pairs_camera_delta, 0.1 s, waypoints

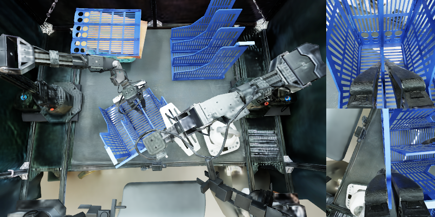R 22 87 575, -30 34 89, -52 -84 15, 2. L -86 12 745, 43 78 45, -84 53 -11, 3. Camera 862, 1 -22 -98

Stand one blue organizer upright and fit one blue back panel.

R: position x=-3 y=-14 z=+4 rotation rx=-1.9 ry=+2.4 rz=+0.0 grip=-2 | L: position x=+0 y=+0 z=+2 rotation rx=+0.1 ry=-0.3 rz=+0.6 grip=-3
